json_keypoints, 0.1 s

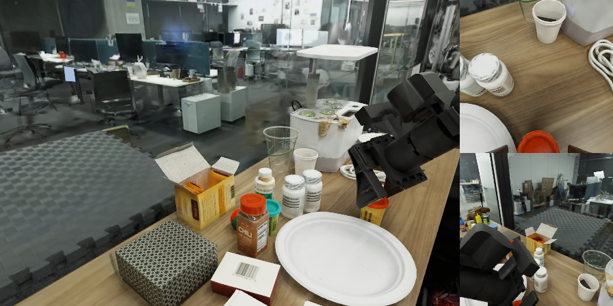R 442 -183 58, 61 -25 -75, -38 -92 0, 74. Camera 341 381 374, 59 -71 -39, -77 -63 -1
{"arm": {"points": [369.0, -152.4, 148.3, 459.9, -139.4, 57.9, 423.9, -226.1, 58.0]}}

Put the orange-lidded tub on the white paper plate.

{"arm": {"points": [368.6, -153.2, 146.6, 459.0, -139.3, 55.9, 423.6, -226.3, 55.9]}}
